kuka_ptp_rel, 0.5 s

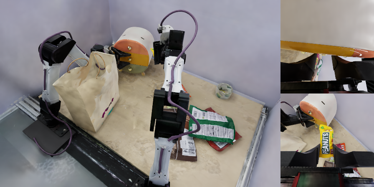R joints 25 110 106 -24 -22 -11, 475 -16 279, 58 69 -44, 76 -65 -1, 44. L joints 1 115 53 53 19 -88, 523 228 139, 94 -31 -17, 16 -3 99, 52. Camera -184 -364 819, 56 39 -73, 58 -82 0

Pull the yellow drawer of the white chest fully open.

R: GRIP(35.4)
L: PTP_REL {A1 0.00, A2 0.19, A3 0.18, A4 0.08, A5 0.24, A6 0.40}
L: GRIP(0.0)
